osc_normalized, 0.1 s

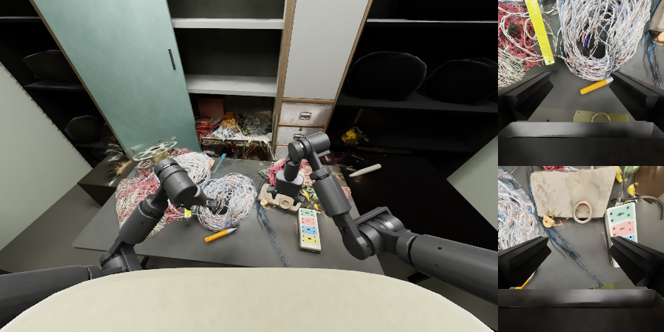R 561 -158 175, 20 -8 -98, -38 -93 -1, 78. L 516 200 183, 29 0 -96, -1 -100 0, 78. Base. Camera 115 -1 800, 73 0 -68, 0 -100 0

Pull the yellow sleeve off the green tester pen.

[0.000, 0.000, 0.000, 0.000, 0.000, 0.000, -1.00, 0.000, 0.000, 0.000, 0.000, 0.000, 0.000, -1.00, 0.030, -0.002, 0.000]
